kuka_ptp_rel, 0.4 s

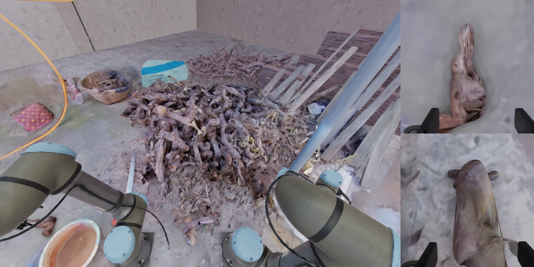R joints -134 -97 -129 -36 81 25, 203 -710 173, -2 -24 -97, -94 -32 10, 87. L joints -1 -111 -109 -45 88 -3, 150 835 161, 5 11 -99, 100 2 5, 82. Camera -114 -67 1073, 70 0 -71, 0 -100 0

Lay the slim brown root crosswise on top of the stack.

R: GRIP(87.2)
L: PTP_REL {A1 0.55, A2 -5.40, A3 0.17, A4 3.81, A5 0.68, A6 -1.39}
L: GRIP(81.6)
